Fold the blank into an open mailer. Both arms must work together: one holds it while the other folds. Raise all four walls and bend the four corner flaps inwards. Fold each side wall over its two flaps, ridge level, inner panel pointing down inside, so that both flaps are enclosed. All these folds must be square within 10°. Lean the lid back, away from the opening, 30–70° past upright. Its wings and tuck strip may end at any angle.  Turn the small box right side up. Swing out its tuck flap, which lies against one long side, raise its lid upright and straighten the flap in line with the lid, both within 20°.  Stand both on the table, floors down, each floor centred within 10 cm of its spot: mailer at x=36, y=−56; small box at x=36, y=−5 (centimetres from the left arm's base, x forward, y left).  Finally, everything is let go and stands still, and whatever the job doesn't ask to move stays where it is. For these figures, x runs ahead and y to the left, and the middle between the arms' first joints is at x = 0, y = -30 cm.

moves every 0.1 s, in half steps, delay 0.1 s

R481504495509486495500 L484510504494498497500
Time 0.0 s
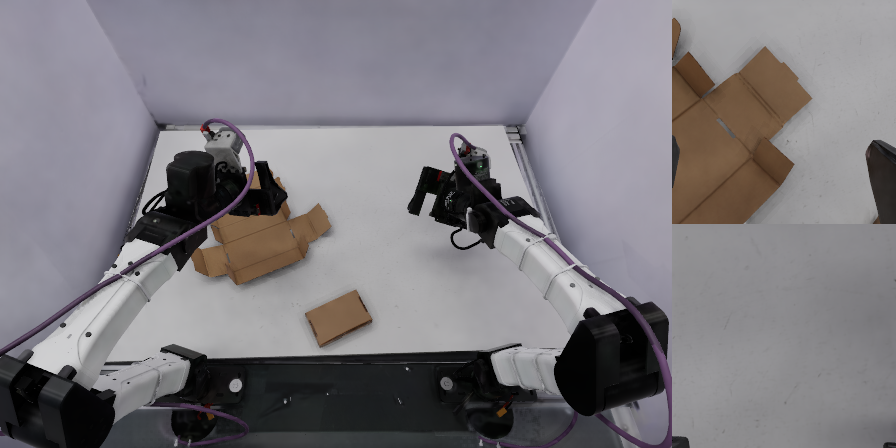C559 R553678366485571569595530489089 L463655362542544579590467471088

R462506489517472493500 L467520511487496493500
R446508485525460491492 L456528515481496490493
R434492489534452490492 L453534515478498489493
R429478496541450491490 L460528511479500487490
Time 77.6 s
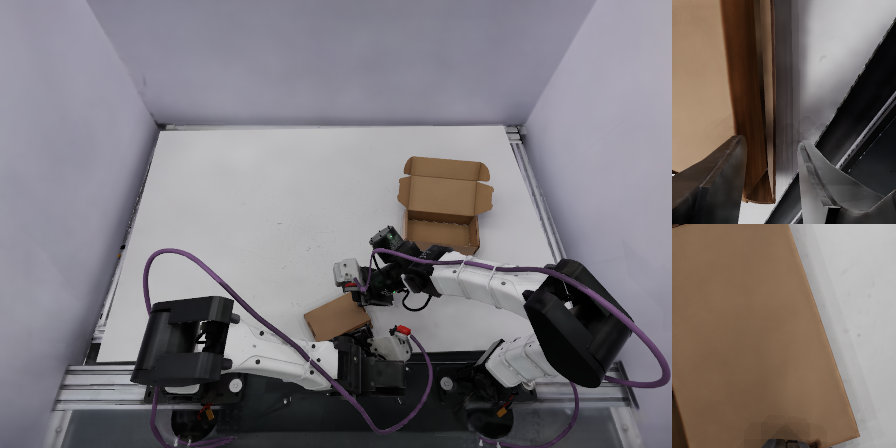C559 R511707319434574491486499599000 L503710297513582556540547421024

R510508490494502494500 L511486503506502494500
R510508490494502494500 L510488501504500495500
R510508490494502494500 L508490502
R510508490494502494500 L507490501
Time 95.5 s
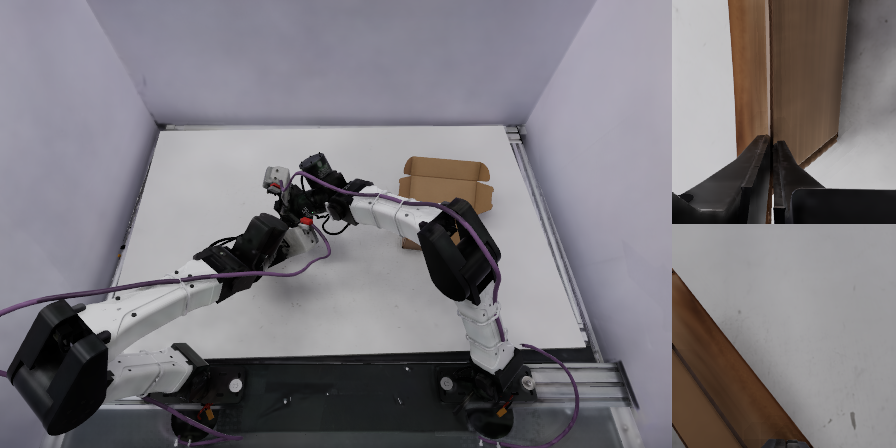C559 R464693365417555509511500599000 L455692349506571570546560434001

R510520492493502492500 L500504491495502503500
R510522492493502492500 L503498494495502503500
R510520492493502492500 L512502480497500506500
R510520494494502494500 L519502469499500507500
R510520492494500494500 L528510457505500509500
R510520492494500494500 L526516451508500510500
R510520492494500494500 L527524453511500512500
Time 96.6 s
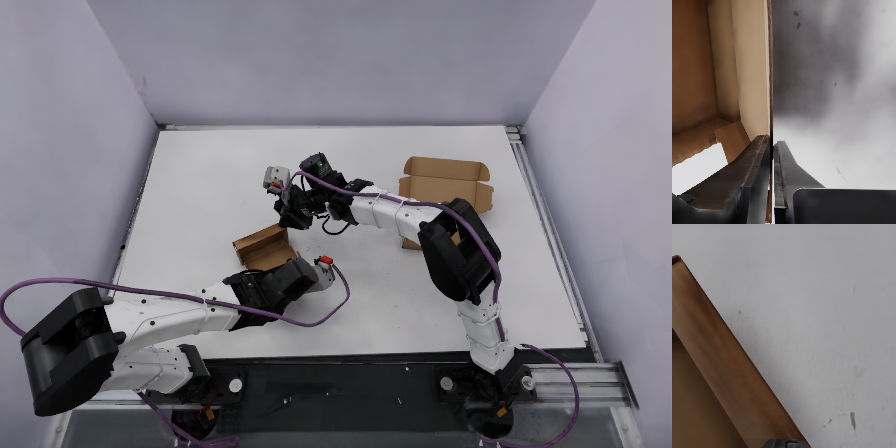C559 R464693365417555509511500599000 L463703333501572569535565433001

R509520495494502494500 L525518495529492502499
R509520495496502493500 L524508505526492497499
R510520497496502493500 L524504510524492494499
R510520497496502493500 L523500512520494491499
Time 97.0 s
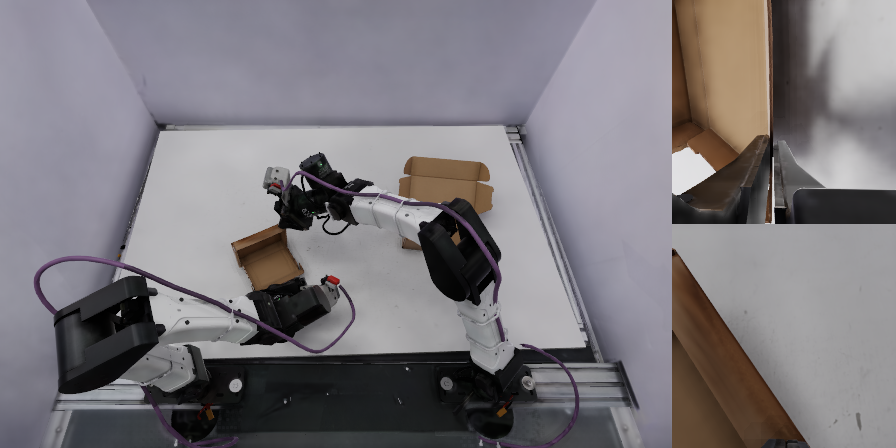C559 R464693364417555508510501599000 L464709330496567574532571438001

R509520500496504493500 L522502511520496491499
R508520498496502493500 L522498511518496492499
R508520498496502493500 L523496512516498491499
R507520501496504493500 L523498512516498491500
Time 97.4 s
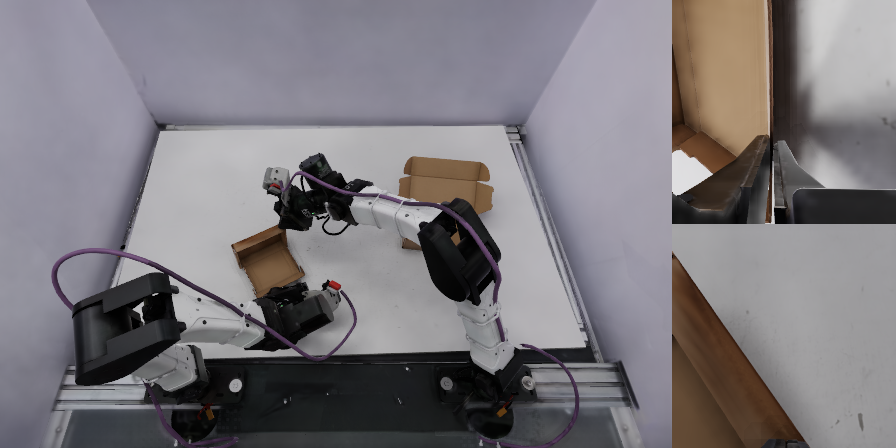C559 R463693364417555508510501600000 L464711329494563577532575441001

R505518502496504493500 L523502512514498492500
R506518503496504493500 L523502512511498491500
R505518504496504493500 L523498512509500491500
R504518507496502493500 L525494511506502490500
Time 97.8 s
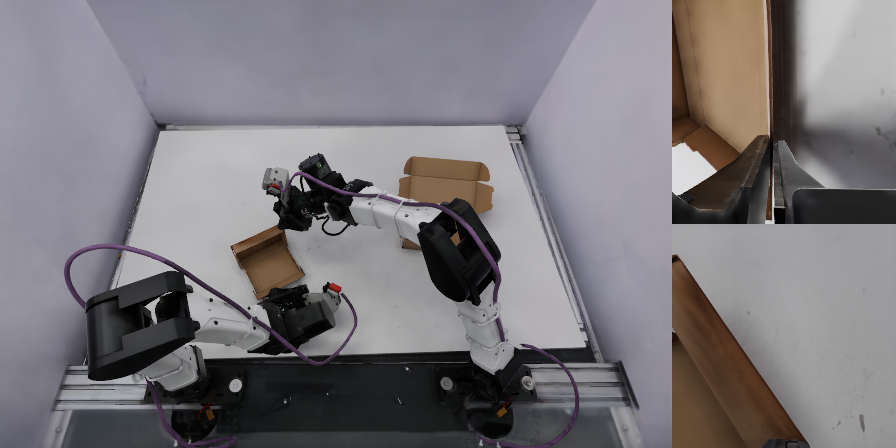C559 R463693364417555508510501600000 L464713330492560580532577445001

R504518507496502493500 L525494511504502491500
R504516507496502493500 L526492510504502491500
R504518507496502493500 L526492510504502491500
R502518508497502495500 L526492510504504491500
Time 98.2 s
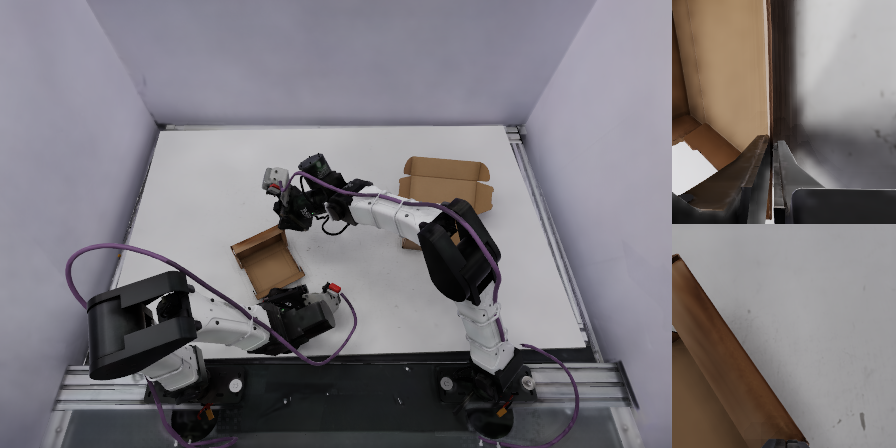C559 R463693364417555508510501600000 L464713330492560580533577445001

R501518506497502495500 L525492509504502491500
R501516506497502495500 L525492509504502491499
R501516506 L524492510504502491499
R503516505 L524492510504502491500
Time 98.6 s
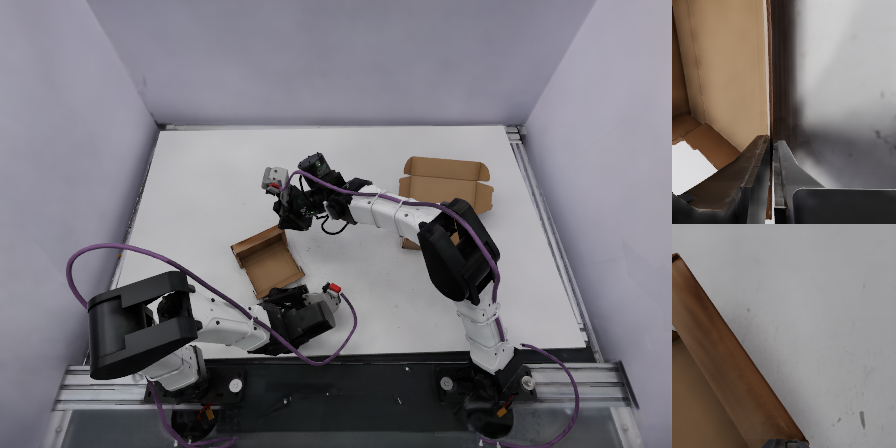C559 R463693364418556507510502599000 L464713330492560580532577446001

R503516505 L524492510502502492500
R504516503 L524492510502502492500
R504516503 L524492510502502492500
R504508503 L525492509502504492500
R504500503 L525492509502504492500
R504492503 L525492509502504492500
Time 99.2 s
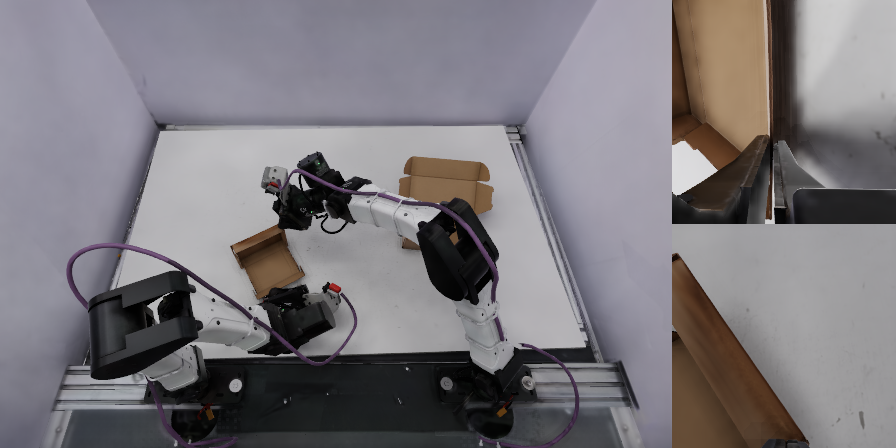C559 R463693364418557507510502599000 L464713330492559580532578446001

R502484503 L524492510502502492500
R500462504 L523494508502502492500
R497442504 L519494505502502492500
R515420506 L511494503
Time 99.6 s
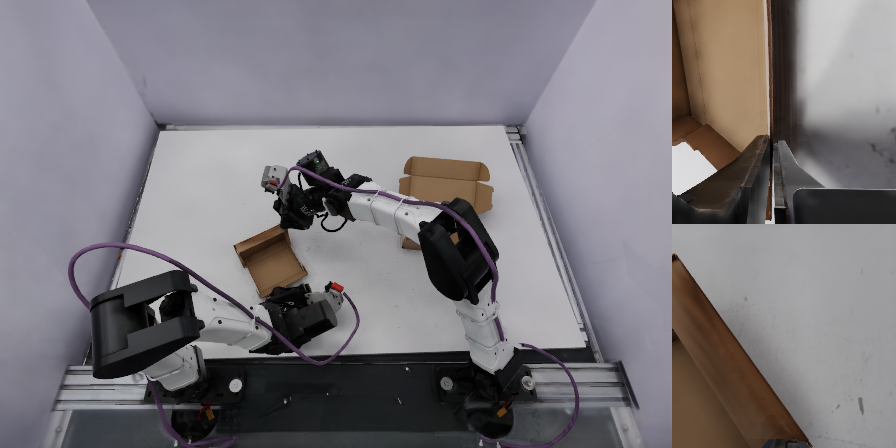C559 R466693364421561507513504599000 L467712331495559580534577445001

R529400507506498510500 L501496502
R538386511511496515500 L496496500
R556378501512496518500 L487480501493498495500
R560372489517494523500 L479464503485498490500
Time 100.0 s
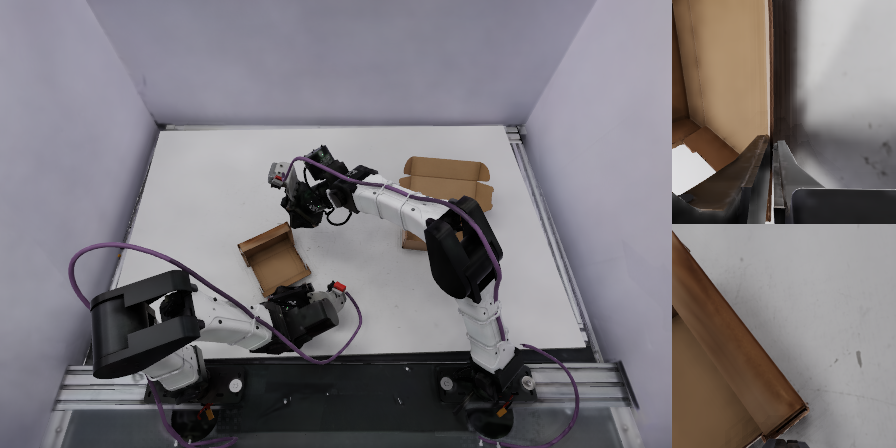C559 R474692366426567507517508598000 L468712331497560580535576445001

R549380477518490524500 L475458500482498487500
R547388474516488525500 L471448505476500490500
R548398475516486525500 L467454502469504497499
R545412475515488523500 L465466499468504504499
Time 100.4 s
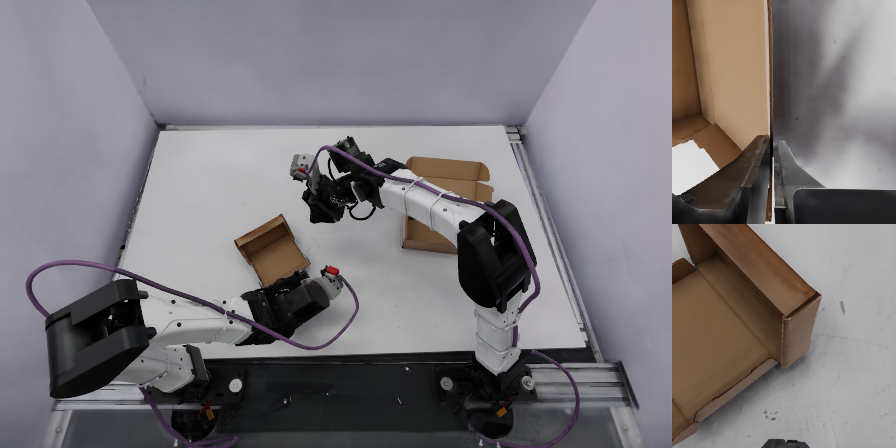C559 R486685363425566508517507598000 L468703334505565576547565441001

R553412475515488523500 L463466500464506502499
R553406475516488525500 L462466501462508501499
R544408476516486525500 L459472500464508502499
R549410473517488523500 L459468505462510498499
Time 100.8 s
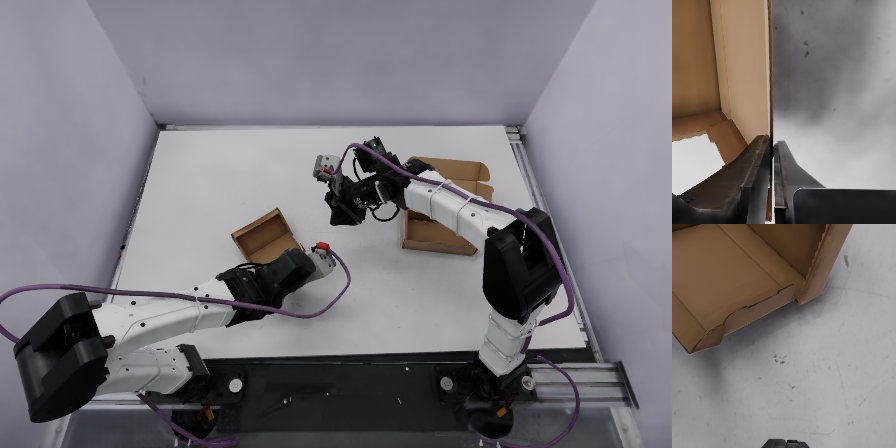C559 R498682360425566508518508598000 L464695338509573568553554435001

R551412472517486523500 L463472504460512495499
R545422470516486521500 L463478504461512496499
R522428478516486521500 L464476509461512492499
R498436485516486521500 L464480509455514489499
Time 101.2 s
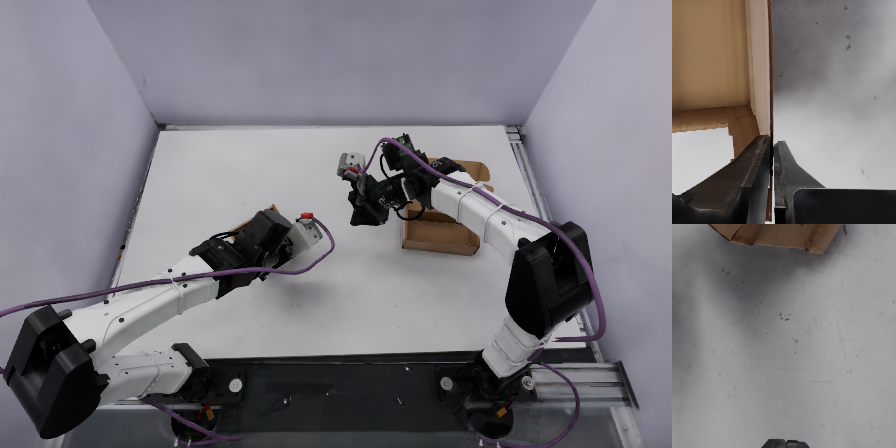C559 R509677358425565509518507598000 L460687344515579559556542429001

R482444487514488522500 L458486519451514486499
R477446488514488522500 L460492518451514486499
R476446490514488522500 L477506497460518490499
R476440493516490521500 L483512486462518489499
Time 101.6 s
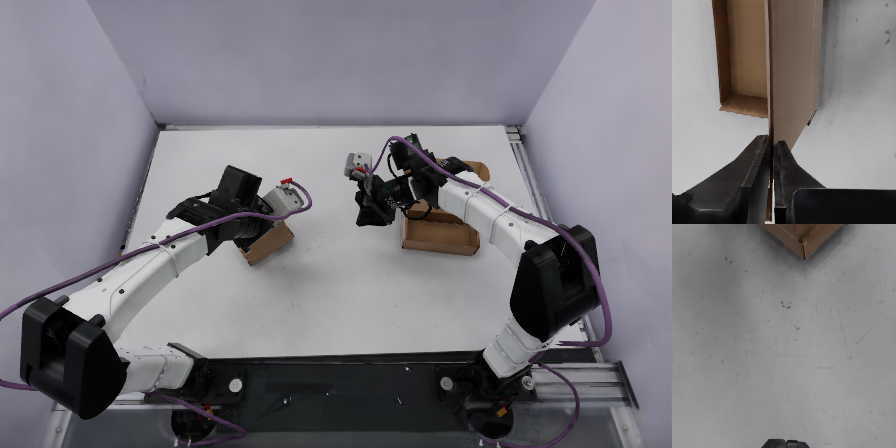C559 R510678357424565507517508598000 L453682353522586546560525424001

R476442498516490521500 L487512484465516490499
R480454502514492517500 L484508493466514489499
R484474504510494510500 L483508494473510492499
R489494504505498504500 L489510484476510493499
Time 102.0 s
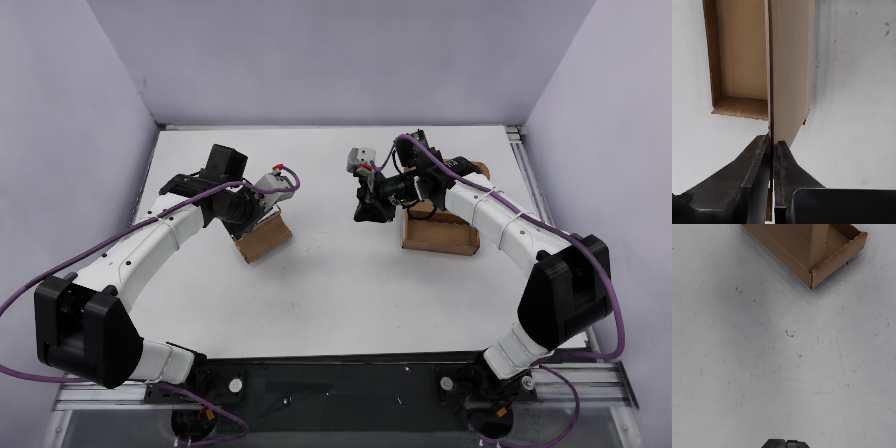C559 R508670356419558509513503599000 L451682356528589537559514420001

R495506503 L491510480476510493499
R497508504 L490510483477508492499
R501510502 L488510486478508494499
R504508503 L489512485478506494499
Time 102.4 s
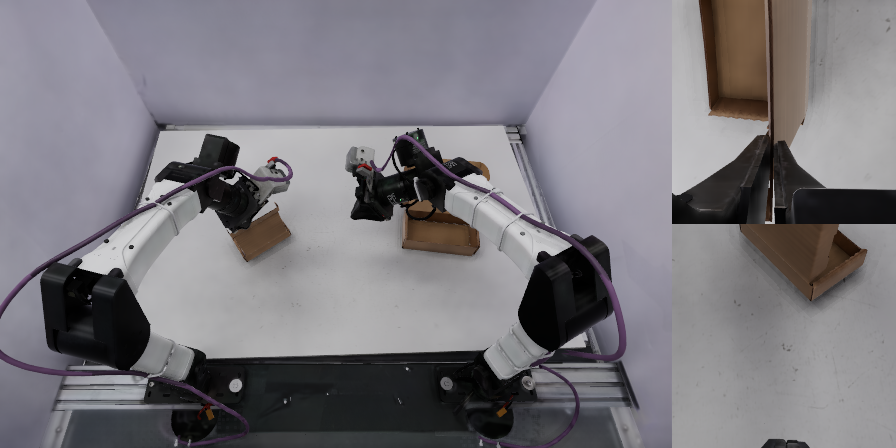C559 R507669357418556509512501599000 L450681358531589532558509419001

R503508501 L493510483478508494499
R503508501 L496510480481506495499
R503508501 L497510474485506497499
R503508501 L498510471486506499499
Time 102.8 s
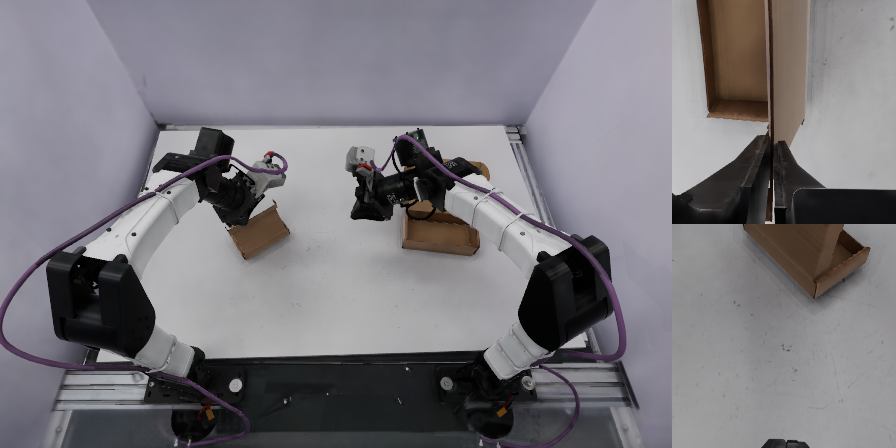C559 R507669357418556509512501599000 L449681359533590529558505418001

R503508501 L498510471486506499499
R503506501 L499510473486506499499
R503506501 L499510473487504498499
R503506501 L499508478488504500499
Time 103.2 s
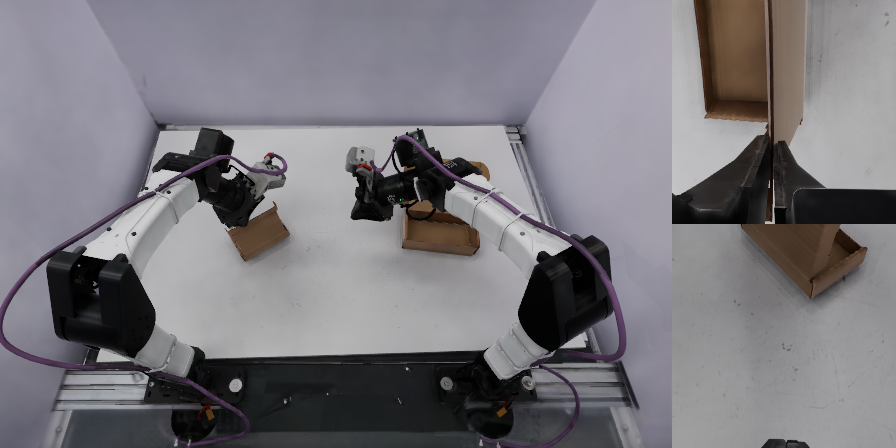C559 R507669357418557509512501599000 L449682358534590526556503417001

R501506502 L499506482493502499499
R501506502 L500506488495502498499
R500504500 L500504496
hold
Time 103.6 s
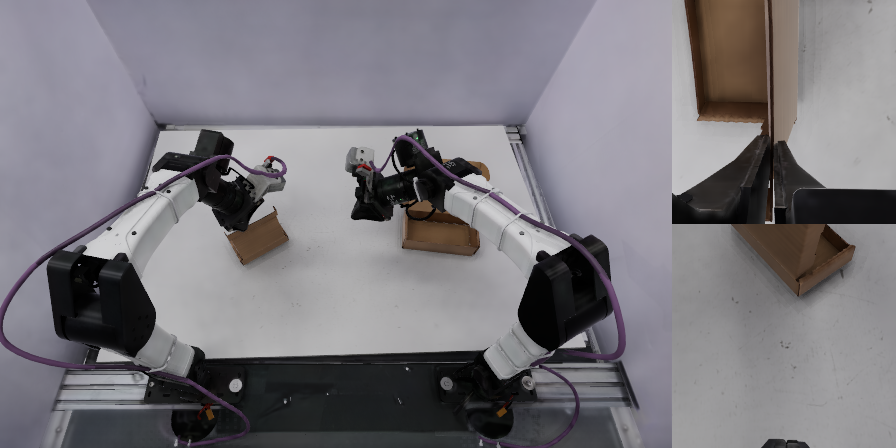C559 R507670357419557509512501599000 L448682356535591523555500417001

hold
hold
hold
L504504500495498503499
L511508499489498504499
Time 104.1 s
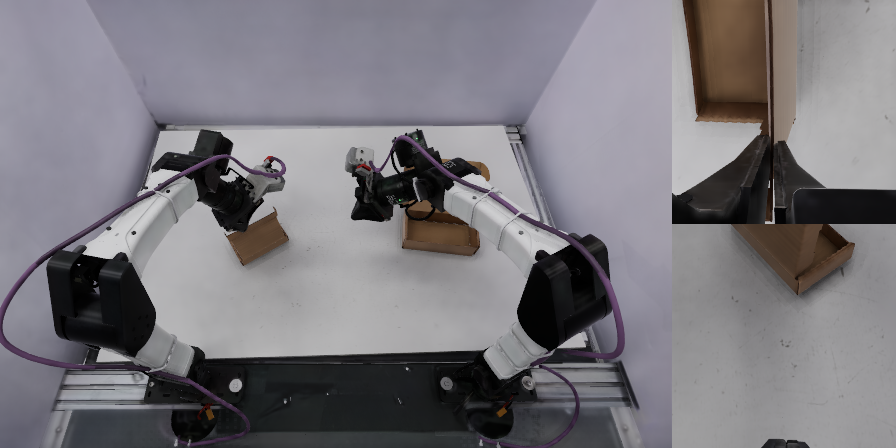C559 R507670357419557509513502599000 L448682356535591522555499417001

L511506499490498503499
L511500499488498502499
L514498492487498501499
L518498488483498498499
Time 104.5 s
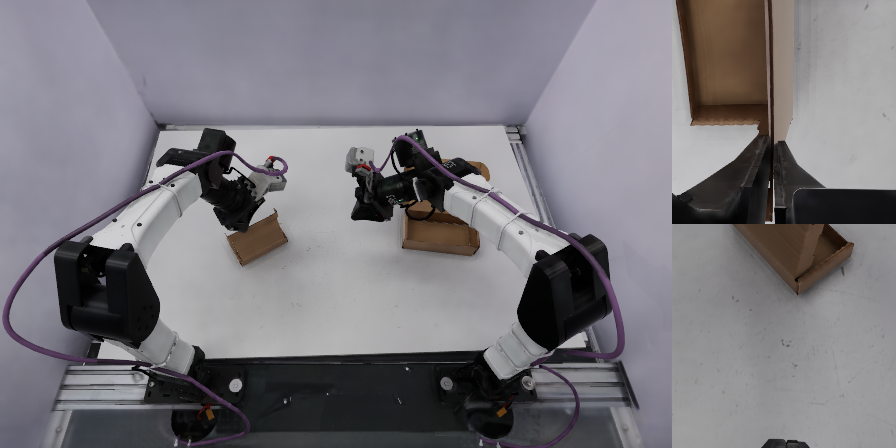C559 R507670357419558509513502599000 L449684356534593517555495417001

L519498485482496496499
L518498483485498494499
L516498484489498497499
L515500485492498498499
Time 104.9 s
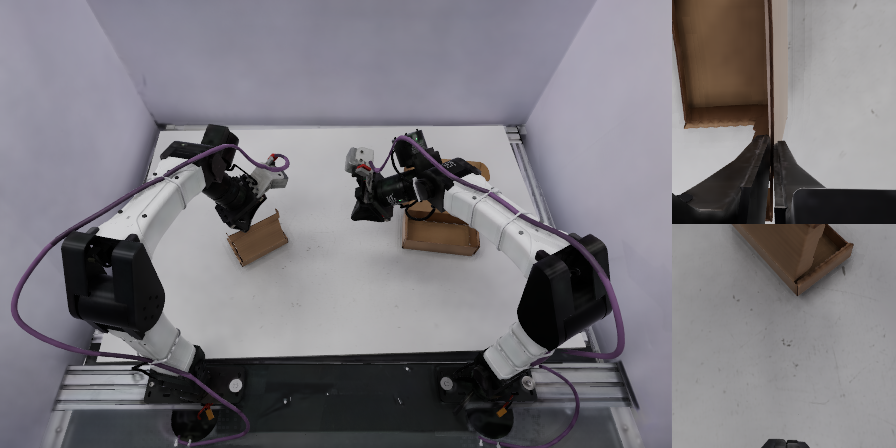C559 R507670357419558509513502599000 L450684356535593513555490417001

L512500489493498499499
L510500490495498498499
L510500490495498498499
L509500491
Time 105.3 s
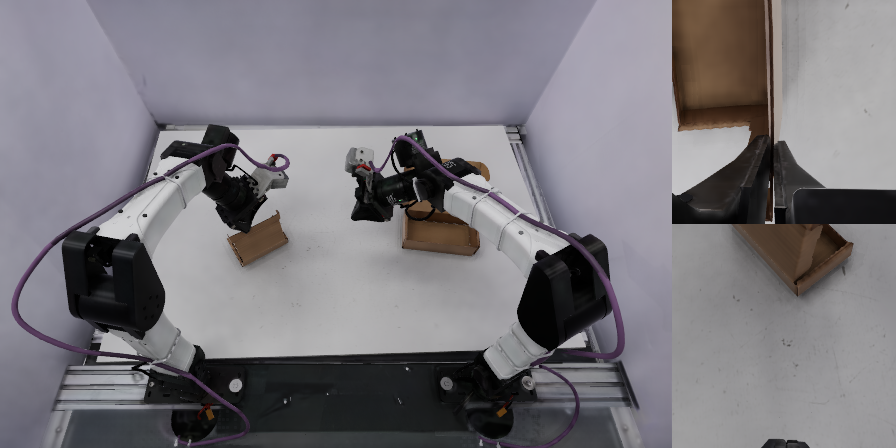C559 R507670357419558509513502599000 L450684355536593512556489418001

L508500493
L505500497
hold
hold
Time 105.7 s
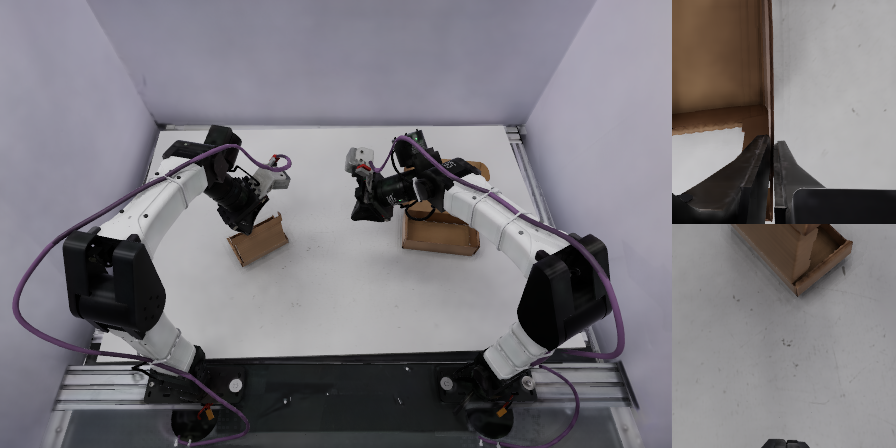C559 R507670357419558509513502599000 L451683354536593510556487418001

hold
hold
L499502503
hold
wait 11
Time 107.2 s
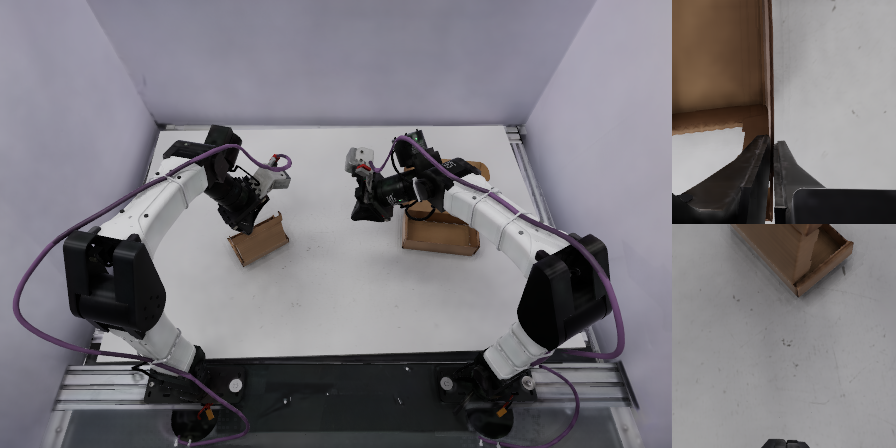C559 R507670357419558509513502599000 L451683355536593511556487418001

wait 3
R479512516493498504500
R457524533487498505500
R444532543483498507500
R435538548480498509500
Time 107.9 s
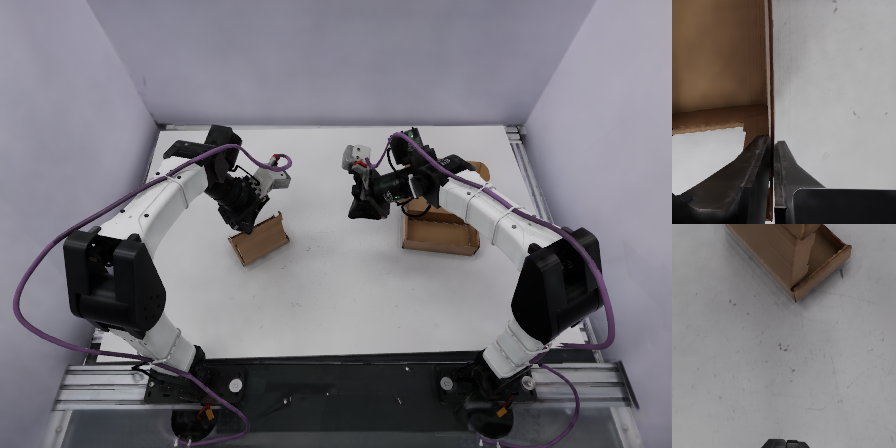C559 R504672359419558507513505599000 L451684355536593511556488418001

R432532547480498513500
R434520546484500516500
R431520548482500517500
R428524547479498516500
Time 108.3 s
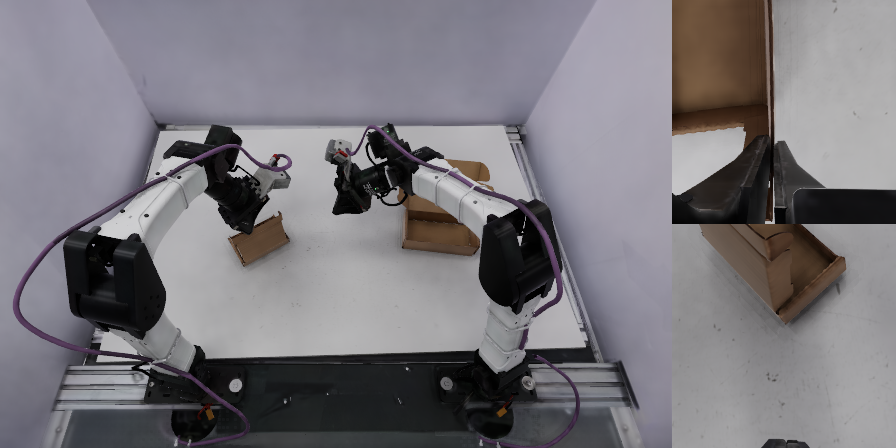C559 R495681367417556501513517598000 L451684355536593511556488418001

R430520546481498515500
R430524546481498515500
R432528542478498514500
R436522541479498516500
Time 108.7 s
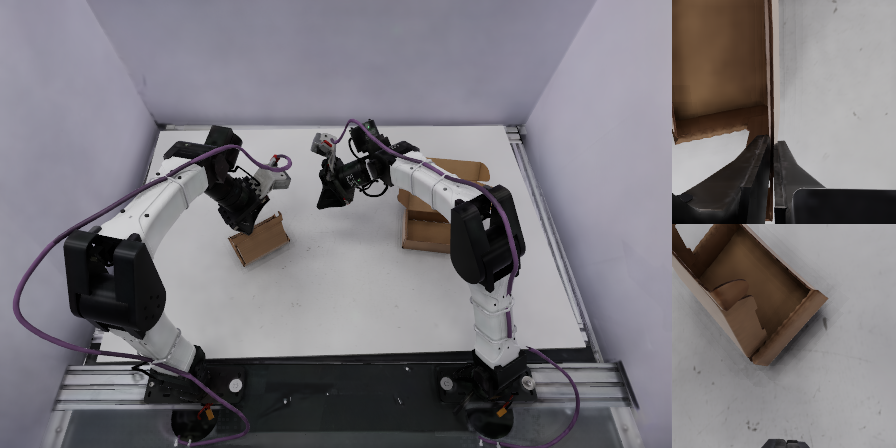C559 R486685375415553497513526596000 L451684355536593511556488418001

R432526542478498514500
R435532539476498514500
R435528536477496513500
R433534512478496510500
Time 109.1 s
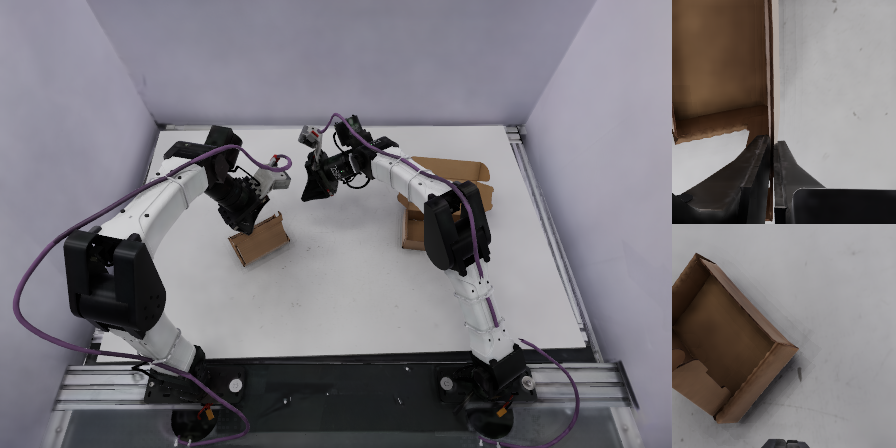C559 R474691385412546493511534593000 L451684355536593511556487418001

R430540489479496507500
R439534477482496505500
R431528470490496506500
R431526470494498506500
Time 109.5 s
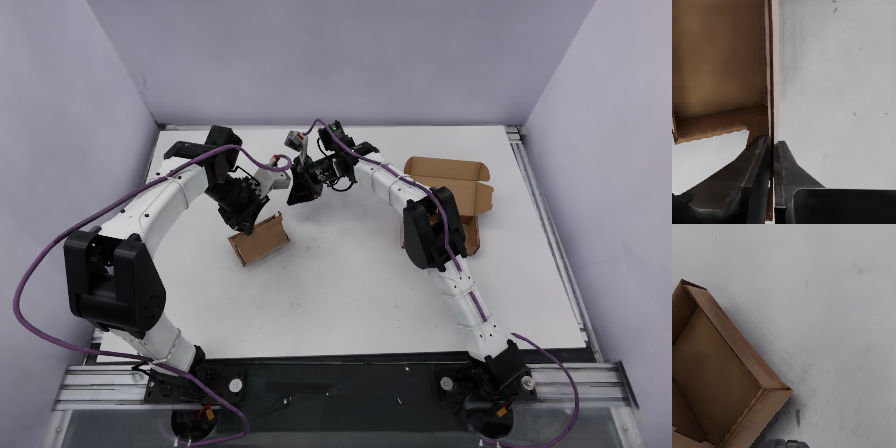C559 R466697383411545489510542590000 L451684355536593511556487418001

R434522475499500507500
R452516488501502506500
R472524499
R490536508
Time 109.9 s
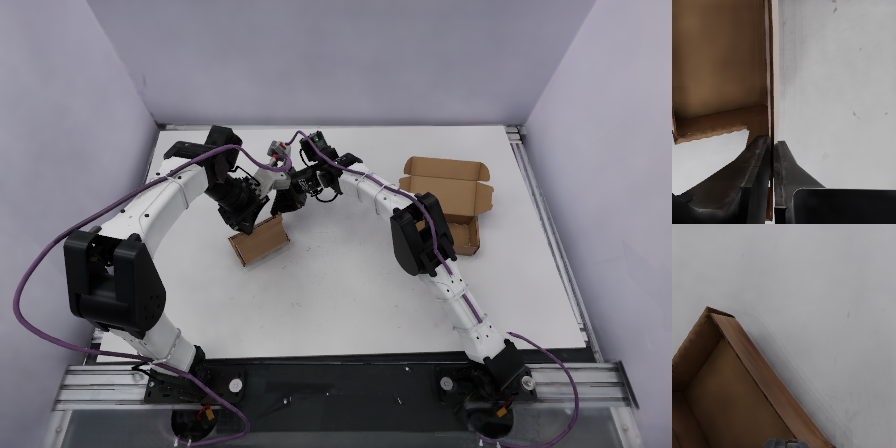C559 R455698377410542485505544590000 L451684355536593511556487418001

R500548512 L498496501
R506556510499506498500 L498496501
R505556509 L498496501
R507554508 L499496503
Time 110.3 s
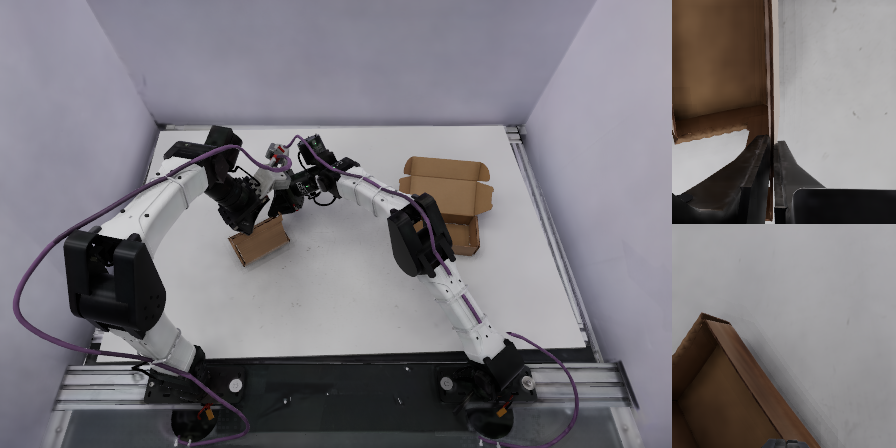C559 R455701377410541486506544590000 L451684355536593510556487418001

R505554509 L499496503
R507554508 L499496503
R507552508 L499496503
R508546507497504495500
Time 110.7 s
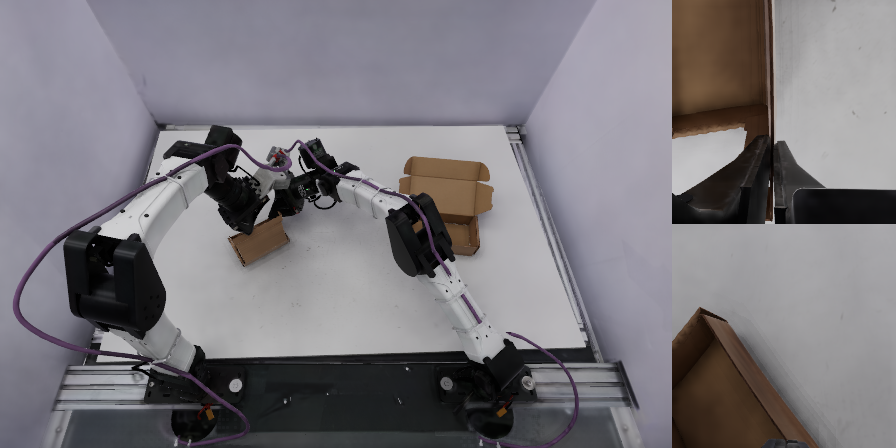C559 R455704377410541487506543590000 L451684354536593510556487418001

R508540507498504497500
R508534507 L503498498507500505499
R508530507 L506498494514500508499
R508530507 L507500492520500512499
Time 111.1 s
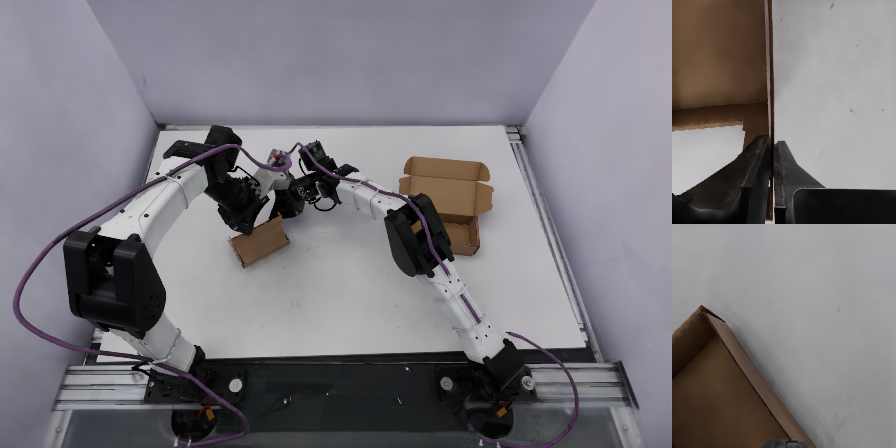C559 R455705377410541487506543590000 L451683354535593511556488418001

R507528505 L508500489524500514499
R507520505 L504500495519498510499
R506520503 L500500504514494508499
R507520501 L497500511509492504499
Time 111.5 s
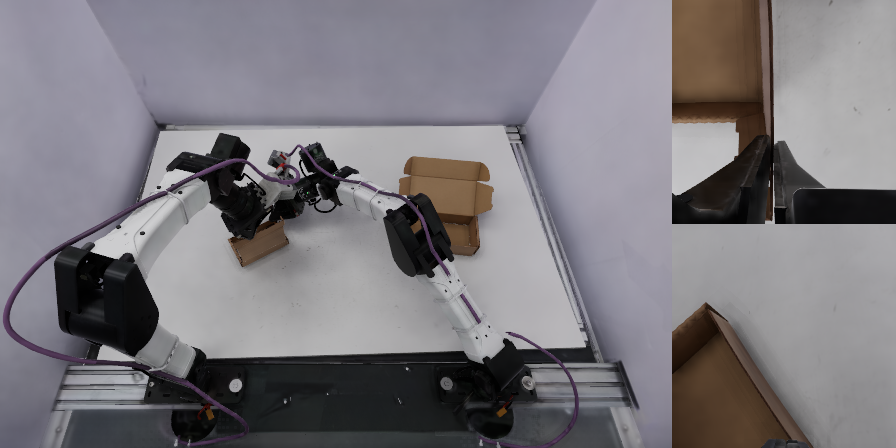C559 R454706378409540487506543590000 L453683351531594517554497416001

R505520497497500495500 L497502511506494503499
R505520497497500495500 L498502508505494502499
R505518497497500495500 L498502508505494502499
R505518497497500495500 L498502505505496502499
